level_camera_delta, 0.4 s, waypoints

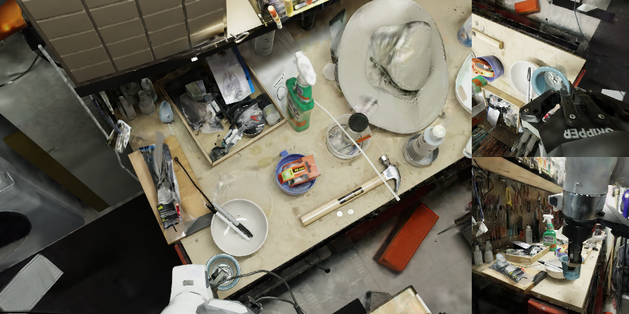R -52 1161 62, 16 93 33, -63 35 -69, 8. Camera 1273, 0 95 30, 100 0 0

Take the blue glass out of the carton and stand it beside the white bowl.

R497539495501499501492
